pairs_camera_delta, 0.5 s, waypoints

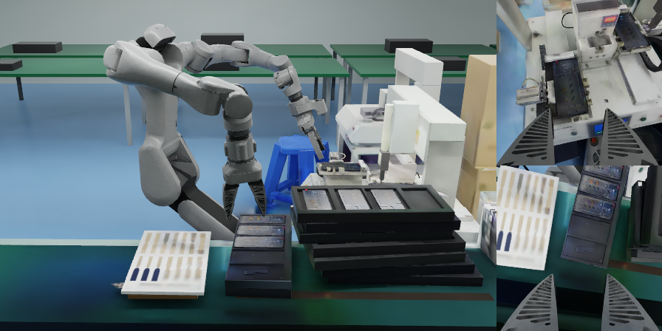R -7 134 1512, 7 88 47, 98 -14 11, 88. L 296 -56 2220, 43 87 25, -19 35 -92, 91. Camera 922, 0 -94 -34

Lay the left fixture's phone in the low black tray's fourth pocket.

R: position x=-40 y=+13 z=-31 rotation rx=-5.2 ry=-1.4 rz=+2.2 grip=+6 | L: position x=+74 y=-11 z=+2 rotation rx=+0.8 ry=-9.0 rz=+7.0 grip=-1
